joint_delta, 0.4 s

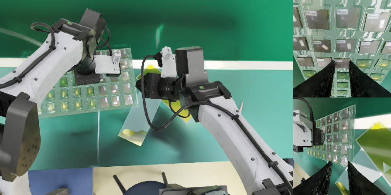R joints 11 90 53 -24 -30 19, 336 -78 85, 32 56 -76, 10 -82 -56, 32. L joints -21 124 94 -59 1 61, 386 82 19, 0 -2 -100, -99 -13 0, 29. Camera 131 -2 712, 26 -13 -96, -4 -99 12

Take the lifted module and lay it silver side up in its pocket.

R499502504500499500499 L498504509479493498494
